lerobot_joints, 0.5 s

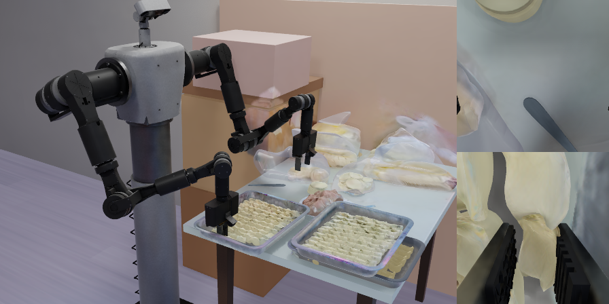R joints -64 89 56 -89 16 110 40, 437 -132 30, 0 0 -100, -6 -100 0, 18. L joints -110 -92 102 -109 -5 131 -14, 473 420 122, -3 -1 -100, -3 -100 1, 80. Camera 1325 -1425 912, -52 78 -34, 83 56 0
{"right_j1.pos": -63.8, "right_j2.pos": 89.0, "right_j3.pos": 56.0, "right_j4.pos": -89.4, "right_j5.pos": 16.2, "right_j6.pos": 110.2, "right_j7.pos": 39.6, "right_grip.pos": 23, "left_j1.pos": -110.3, "left_j2.pos": -91.7, "left_j3.pos": 102.4, "left_j4.pos": -109.1, "left_j5.pos": -5.0, "left_j6.pos": 131.1, "left_j7.pos": -14.3, "left_grip.pos": 100}

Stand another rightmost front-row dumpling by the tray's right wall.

{"right_j1.pos": -63.2, "right_j2.pos": 89.2, "right_j3.pos": 56.4, "right_j4.pos": -91.2, "right_j5.pos": 16.5, "right_j6.pos": 112.6, "right_j7.pos": 40.0, "right_grip.pos": 24, "left_j1.pos": -110.3, "left_j2.pos": -91.7, "left_j3.pos": 102.4, "left_j4.pos": -109.1, "left_j5.pos": -5.0, "left_j6.pos": 131.1, "left_j7.pos": -14.3, "left_grip.pos": 100}
